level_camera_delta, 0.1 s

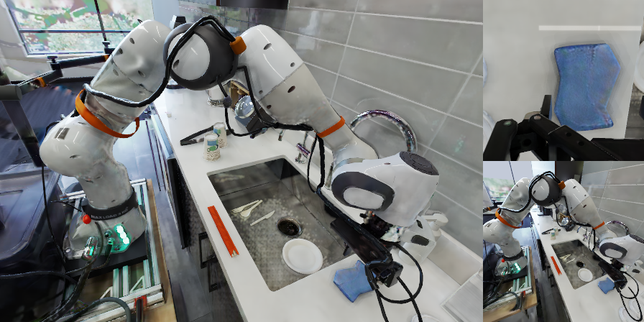R 339 576 353, 0 100 -1, -41 1 91, 89. Camera 811, 3 57 82, 100 -5 0

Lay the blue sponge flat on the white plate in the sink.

R508505498502501501499
